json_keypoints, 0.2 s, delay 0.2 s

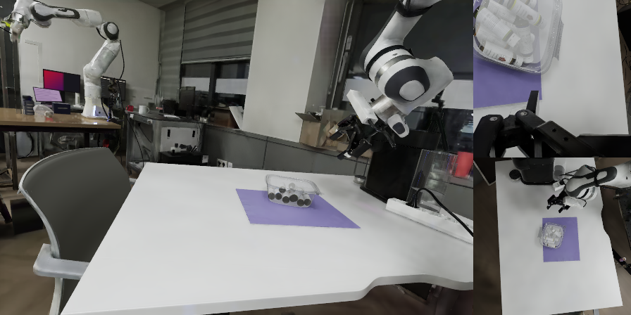R 665 -163 200, 60 29 -74, 80 -16 58, 88. Camera -2 382 289, 94 -28 -20, -26 -96 13
{"arm": {"points": [592.3, -197.5, 289.5, 621.3, -153.9, 168.7, 707.7, -171.3, 231.8]}}

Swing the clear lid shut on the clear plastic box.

{"arm": {"points": [595.0, -199.3, 287.3, 624.0, -156.0, 166.4, 710.4, -173.1, 229.6]}}
